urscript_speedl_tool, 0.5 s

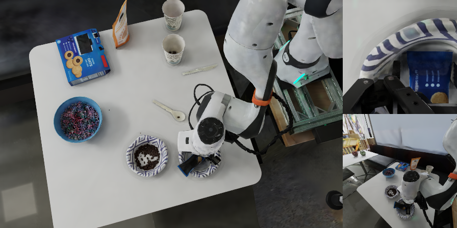R 111 1110 190, 2 100 1, 67 -1 -74, 59. Camera 1126, 0 96 29, 100 0 0

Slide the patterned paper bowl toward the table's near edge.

speedl(in_tool([0.104, -0.059, 0.000, 0.00, 0.00, 0.00]), a=5)
rq_move(85)
